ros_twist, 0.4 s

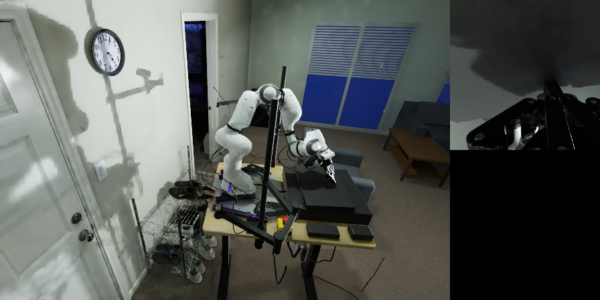R -625 -15 144, -47 29 -83, -46 -89 -4, 1. Camera -85 1192 1012, 9 -86 -50, -99 -11 1

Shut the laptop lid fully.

twist: {linear: {x: -0.002, y: 0.000, z: -0.019}, angular: {x: 0.01, y: 0.00, z: 0.00}}
gripper: {position: 0.000}
